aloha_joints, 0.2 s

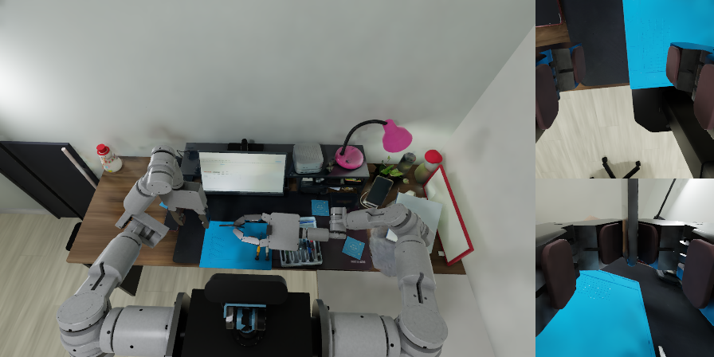R joints -21 76 127 60 -120 -64 -2, 453 113 137, 8 100 -4, 94 -6 32, 16. L joints -150 -89 129 -110 -66 142 -77, 440 270 207, 0 0 -100, -13 -99 0, 95. Camera -104 -39 1334, 57 1 -82, 3 -100 1
[-2.611, -1.556, 2.259, -1.923, -1.155, 2.482, -1.344, 0.93, -0.374, 1.322, 2.216, 1.043, -2.092, -1.116, -0.036, 0.16]

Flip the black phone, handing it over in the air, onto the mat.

[-2.611, -1.556, 2.259, -1.923, -1.155, 2.482, -1.344, 0.96, -0.352, 1.338, 2.158, 1.047, -2.031, -1.139, -0.511, 0.16]
